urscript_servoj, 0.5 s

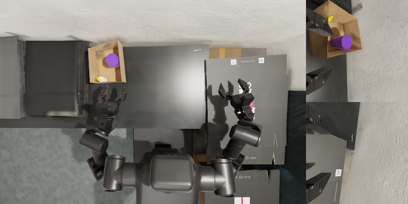R joints 19 -17 -33 -144 -9 69 38, 425 -376 132, 78 19 -59, 23 -97 -1, 103. L joints 25 20 36 -159 59 72 17, 395 288 189, 85 -6 -52, -6 -100 3, 85. Camera 374 39 1149, -8 3 -100, 0 -100 -3
servoj([0.3304, -0.3028, -0.5710, -2.5048, -0.1612, 1.2009, 0.6669]) # right
rq_move(12) # right
servoj([0.4338, 0.3533, 0.6208, -2.7673, 1.0331, 1.2560, 0.3049]) # left
rq_move(55) # left

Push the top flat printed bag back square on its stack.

servoj([0.1536, -0.4269, -0.5096, -2.2375, -0.1877, 1.1925, 0.6089]) # right
rq_move(34) # right
servoj([0.0731, 0.6405, 0.6768, -2.3529, 1.7999, 1.4641, 0.9291]) # left
rq_move(125) # left
